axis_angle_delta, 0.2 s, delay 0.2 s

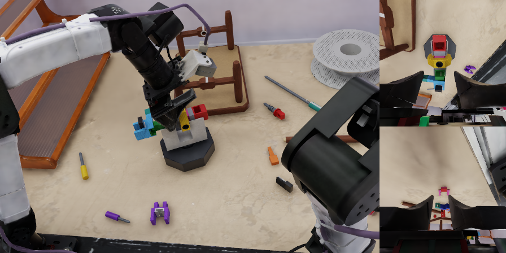R 145 -424 41, 1 0 -100, -70 71 0, 41. L 292 18 150, 11 -30 -95, -93 -37 1, 85. Camera -250 -196 701, 65 21 -73, 14 -98 -16

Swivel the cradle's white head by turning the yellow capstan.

right position: -0.2 0.2 0.0; rotation: 0.85 0.39 0.35 0.5; gripper: 4.0
left position: 0.2 -0.6 -1.1; rotation: 0.47 -0.86 0.20 0.4; gripper: 8.5
